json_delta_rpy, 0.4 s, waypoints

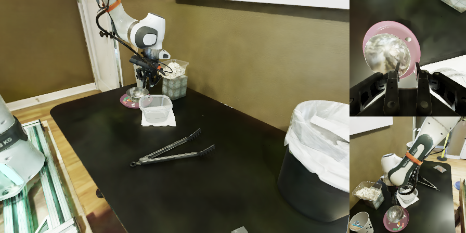R 574 246 110, -9 15 -98, 49 -85 -18, 32. Camera 120 -488 500, 56 61 -56, 76 -65 6

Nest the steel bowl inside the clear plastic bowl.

{"arm": {"position": {"x": -3.9, "y": 7.0, "z": -49.0}, "rotation": {"roll": 0.0, "pitch": 0.0, "yaw": 0.1}, "grip": 0.37}}
